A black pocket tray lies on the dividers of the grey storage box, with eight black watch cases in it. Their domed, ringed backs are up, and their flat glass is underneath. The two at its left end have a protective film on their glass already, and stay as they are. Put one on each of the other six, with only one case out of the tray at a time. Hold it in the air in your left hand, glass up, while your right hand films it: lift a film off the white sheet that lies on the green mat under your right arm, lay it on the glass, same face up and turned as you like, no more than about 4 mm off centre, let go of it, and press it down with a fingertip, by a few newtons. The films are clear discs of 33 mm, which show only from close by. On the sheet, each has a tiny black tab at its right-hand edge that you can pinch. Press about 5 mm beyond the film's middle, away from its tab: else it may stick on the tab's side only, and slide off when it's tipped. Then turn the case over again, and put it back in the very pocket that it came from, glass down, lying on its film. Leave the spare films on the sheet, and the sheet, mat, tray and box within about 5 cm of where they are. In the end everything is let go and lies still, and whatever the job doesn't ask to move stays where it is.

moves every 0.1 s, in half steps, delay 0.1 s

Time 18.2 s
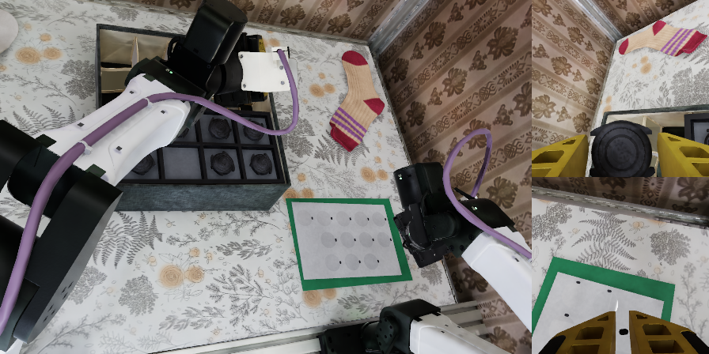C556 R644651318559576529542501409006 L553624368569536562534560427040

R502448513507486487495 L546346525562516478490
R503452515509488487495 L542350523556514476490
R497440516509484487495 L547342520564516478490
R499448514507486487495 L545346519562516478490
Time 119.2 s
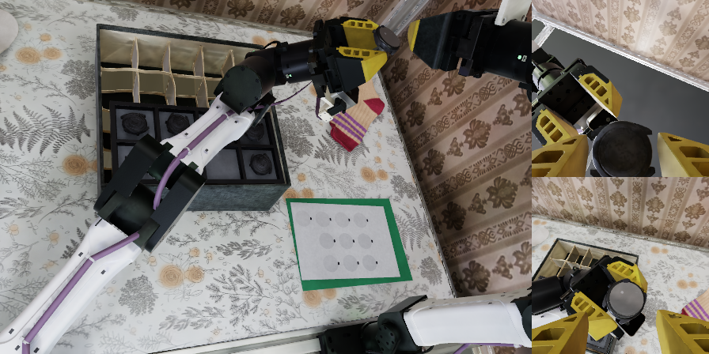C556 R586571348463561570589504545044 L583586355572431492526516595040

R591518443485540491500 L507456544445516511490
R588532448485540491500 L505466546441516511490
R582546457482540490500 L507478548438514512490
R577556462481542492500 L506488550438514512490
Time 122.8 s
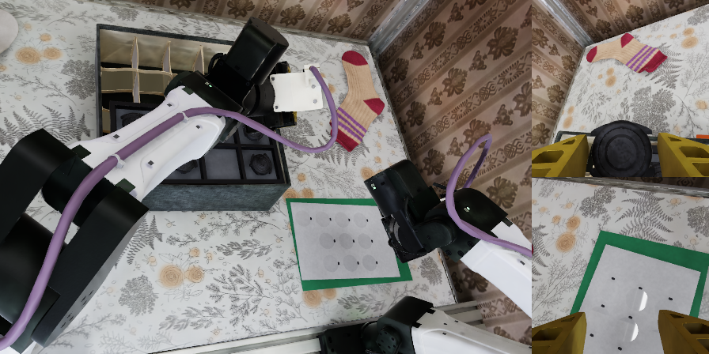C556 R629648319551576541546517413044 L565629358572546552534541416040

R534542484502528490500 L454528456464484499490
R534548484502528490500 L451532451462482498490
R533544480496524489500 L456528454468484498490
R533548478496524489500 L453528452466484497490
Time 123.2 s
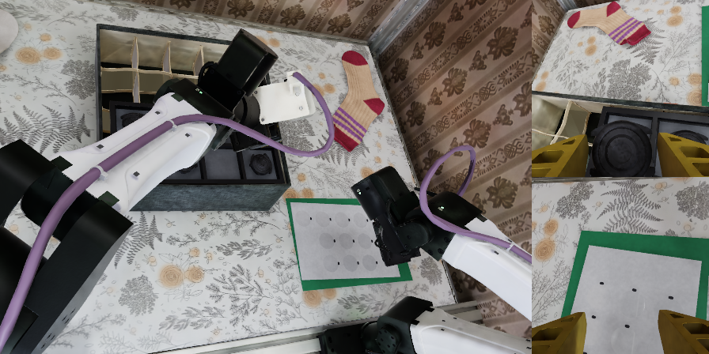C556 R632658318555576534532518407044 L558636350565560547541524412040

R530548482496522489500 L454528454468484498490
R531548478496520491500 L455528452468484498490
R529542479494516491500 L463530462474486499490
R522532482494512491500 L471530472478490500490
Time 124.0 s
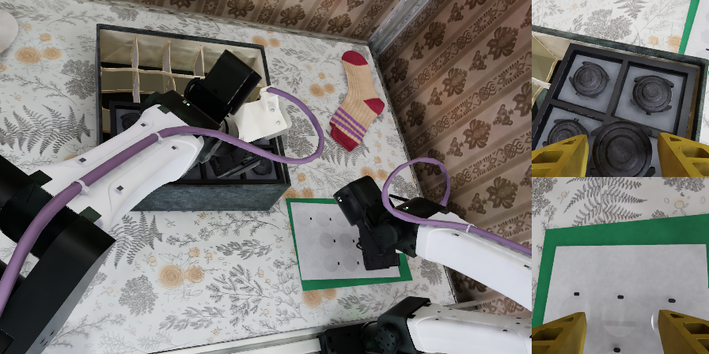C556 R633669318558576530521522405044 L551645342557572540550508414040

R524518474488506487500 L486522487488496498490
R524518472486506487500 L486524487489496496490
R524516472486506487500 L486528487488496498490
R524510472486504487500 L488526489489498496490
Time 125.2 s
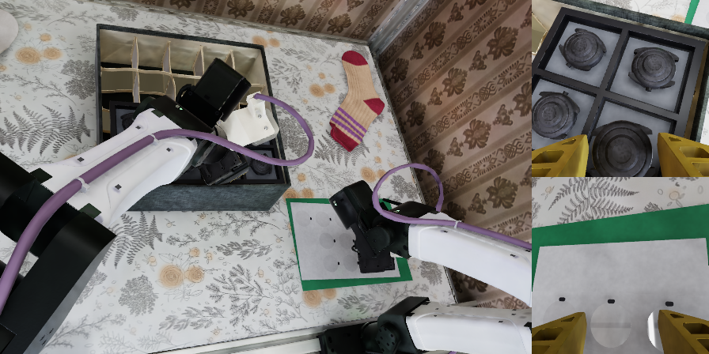C556 R635673317560576527518520404044 L548651340554576537553503415040

R513496486491500492500 L508494500501502494490
R508494491495500493500 L506494501
R507496497 L504494503
R504496501 L504494503
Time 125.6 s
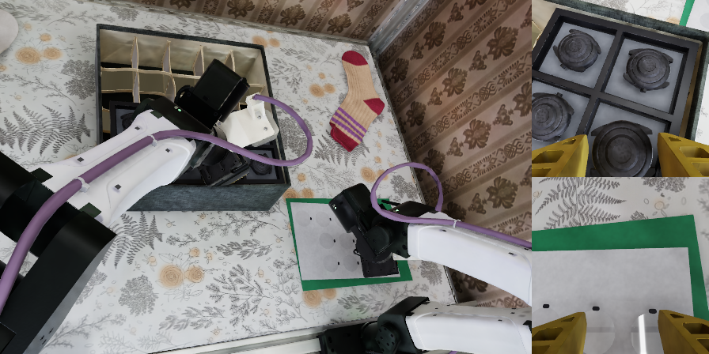C556 R636673315562575523518515403044 L549650339556575536552502415040

R499496504 L502494502
R497498504 L502496502
R497498504
R497498504
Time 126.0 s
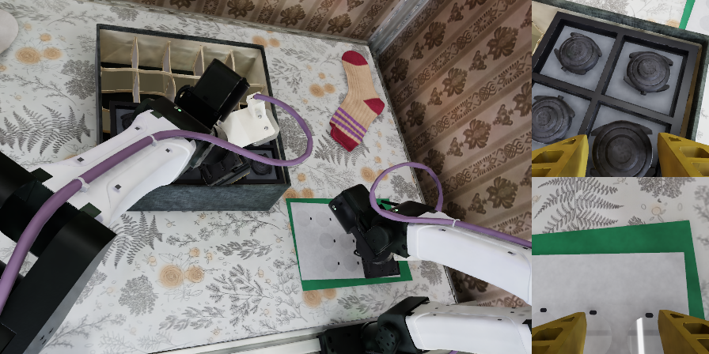C556 R637672314563574523518515403044 L549650340557574536552502415040

R497498504
R497500504
R497500504
R497500504
R497500504
R497500504
R497500504
R497498504
R497498504
R500504498498502502481 L498502500500500502490
R503510495493502503481 L498508500
R504514491490502500489 L496514499495500503490
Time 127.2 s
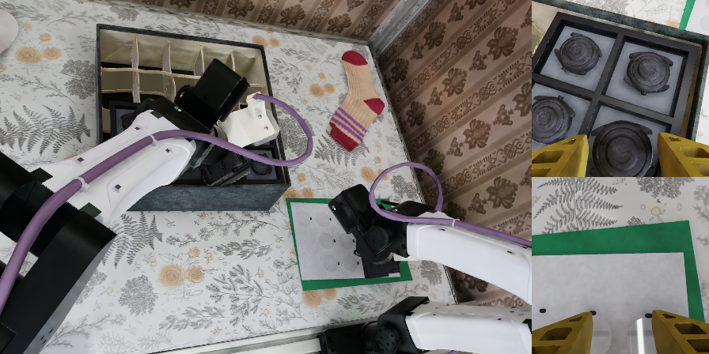C556 R637673314563574523518514403031 L549650340557574536552502415040

R504516491488502500500 L496520499
R502516490488500500500 L494526499493500505490
R502512492492500500500 L494530499493500505490
R499512494492500500500 L494536499491500504490
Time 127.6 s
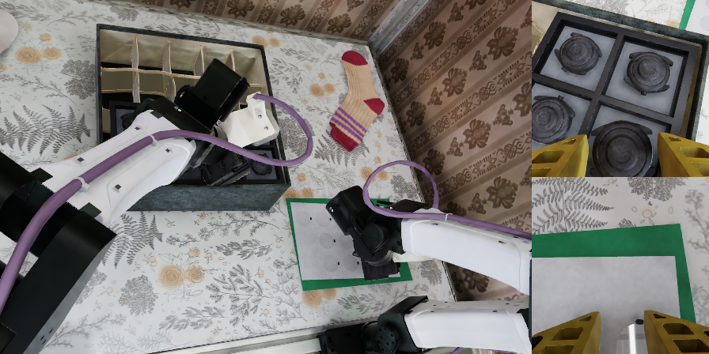C556 R638674313566573518517509402026 L549650340557574536552502415040

R499512494492500500500 L494540499491500506490
R499512494492500500500 L494540499491500506490
R499508496 L494538499491500506490
R496506497 L494534501493500505490
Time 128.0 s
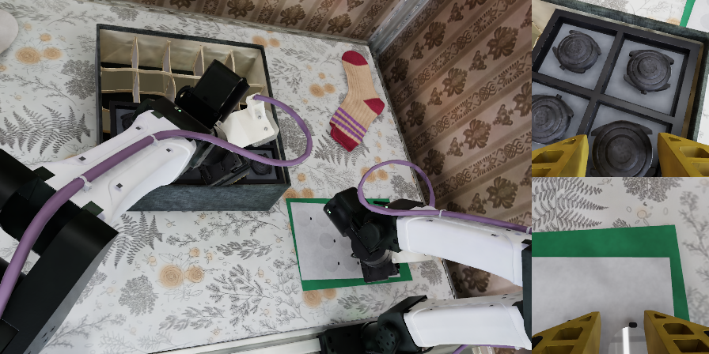C556 R638675312567572516517505402025 L549651340556575536552501415040

R496506499 L494532499493500505490
R496506499 L494532499493500505514
R496506499 L494532499493500505509
R496506499 L494528499493500505506
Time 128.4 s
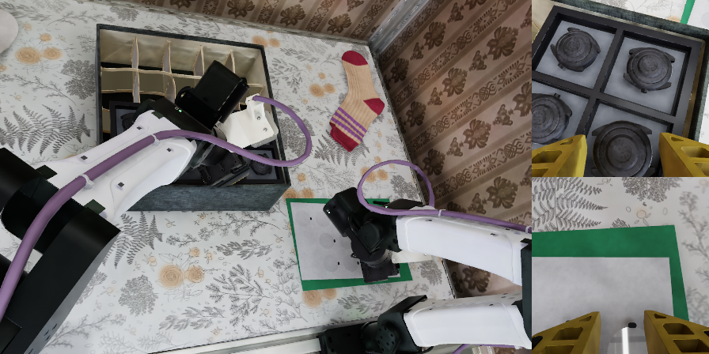C556 R638675312567572516517505402025 L549652340556575535552501415046

R496506499 L494518499
R496506499 L496508499
R496506499
R498504500
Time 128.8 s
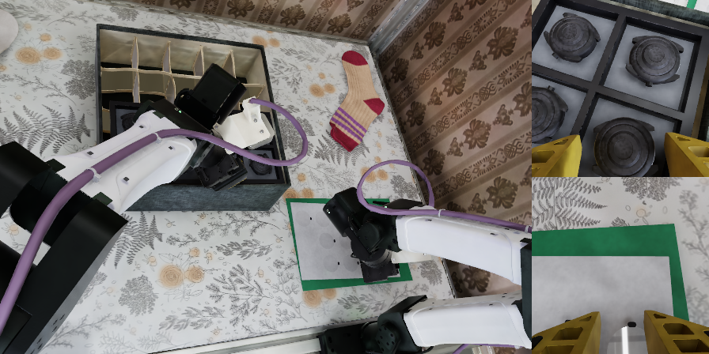C556 R638676312567573515517505402025 L548655340555576534553500415049

L498484498502502498500
L500468498507502497500
L500448498511502494500
L500430498514502493500
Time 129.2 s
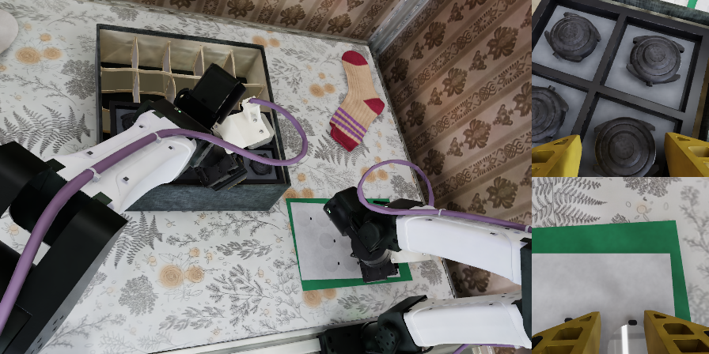C556 R638676312566574515517505402025 L548655340555576534553500415049

L500412498518502489500
L500402498521502488500
L498410508518510489500
L497426516516518493500
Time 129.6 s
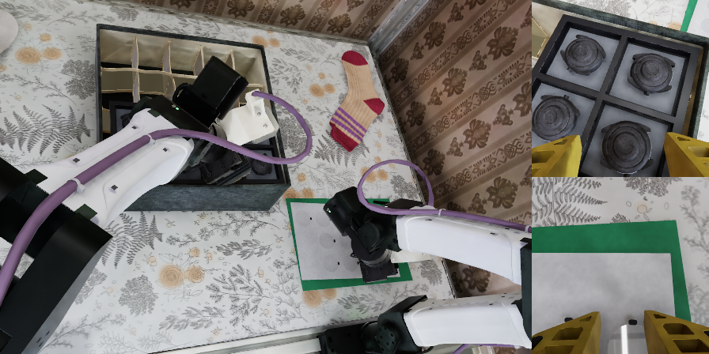C556 R638676312566574515517505402025 L548648340557573538552503415049

L496452532511532498500
L498476540506544501500
L499508536501550506500
L498532520494550509500
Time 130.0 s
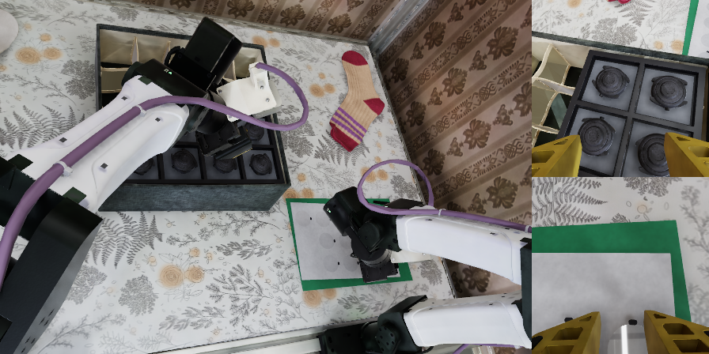C556 R638676312566574515517505402025 L547640349563569536543508410049

L500530502492546509500
L504510491495534505500
L504500491495530503500
L504500491496526501500
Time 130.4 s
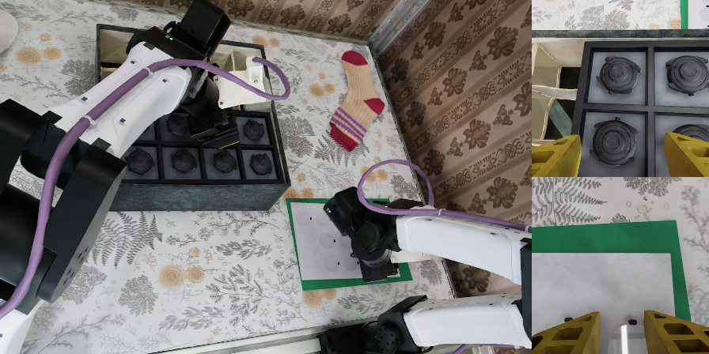C556 R638676312566574515517505402025 L546646353564573523526507404049

L502502498496524501500
L498510498493522503500
L499510496493522503500
L499508496494520501500
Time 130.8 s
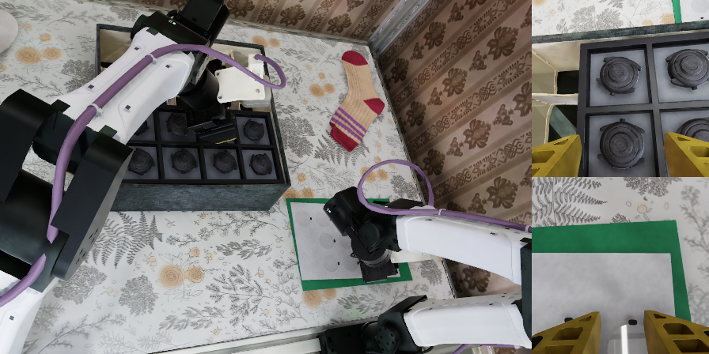C556 R638676312566574515517505402025 L546647355565574517517507402049

L500506492494518501500
L500502488494514501500
L503498486494510499500
L503498484494508499500
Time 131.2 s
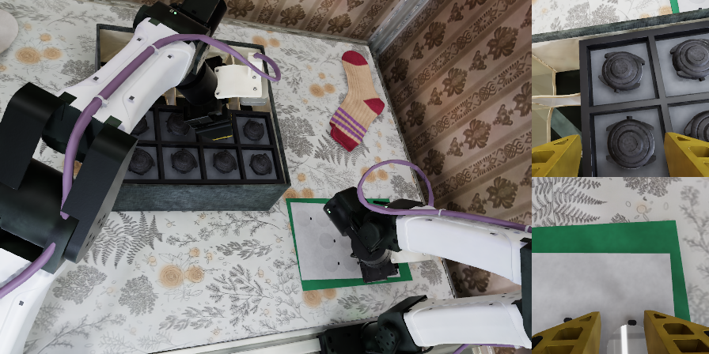C556 R638676312566574515517504402025 L546648357564575513511507401049

L503496486495506497500
L502496488496506497500
L504496489496506497500
L504496493
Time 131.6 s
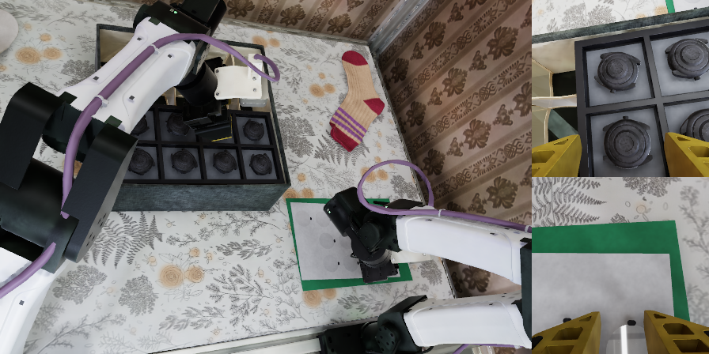C556 R638676312566574515517504402025 L546648356565575511509507401049

L501498494
L501500496
hold
hold
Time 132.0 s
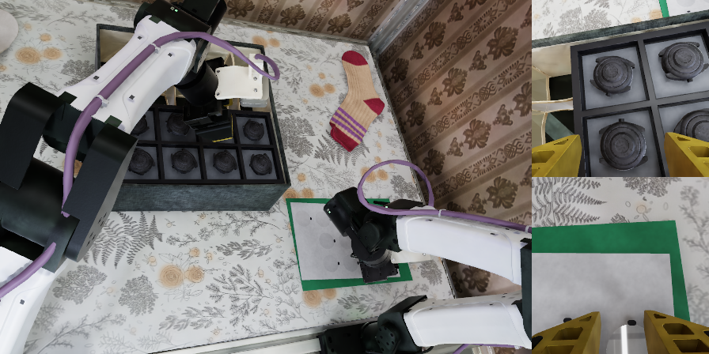C556 R638676312566574515517505402025 L546648355566575509508506400049

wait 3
L500508502500498502500
R500500498 L499516504498496502500
R500502498498500500500 L499522506496494501500
L499526506496492501500
